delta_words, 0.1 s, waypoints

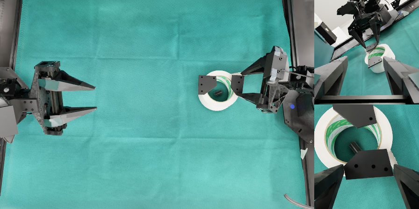R 253 738 208, -66 73 17, 25 -1 97, 59. L -129 570 126, 100 0 -2, -2 56 -83, 40. Camera 814, 2 98 20, 100 -2 0

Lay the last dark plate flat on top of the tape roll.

R left 11 up 3 near 2 ccw 1 tipleft 2 close 40 L right 0 tipaway 0
